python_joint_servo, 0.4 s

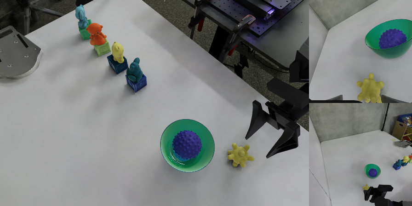R joints 48 144 77 37 50 51, 448 341 80, 94 -10 -32, -24 -87 -43, 71. Camera 756 258 627, -29 -34 -89, -75 66 -1
arm.servo_j([0.845, 2.520, 1.352, 0.643, 0.879, 0.893])
arm.gripper.move(0.071)

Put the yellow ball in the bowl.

arm.servo_j([0.860, 2.550, 1.329, 0.675, 0.907, 0.920])
arm.gripper.move(0.074)
